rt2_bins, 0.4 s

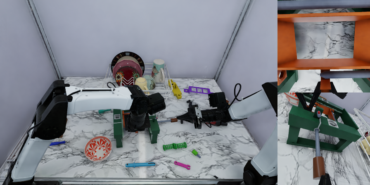R 289 -198 92, 13 94 -31, 91 1 41, 0. L 234 12 84, 28 4 -96, 14 -99 0, 12. Camera -186 11 652, 77 -1 -64, 0 -100 2

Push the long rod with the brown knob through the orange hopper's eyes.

0 127 134 129 129 128 128 255 130 129 127 129 126 129 255
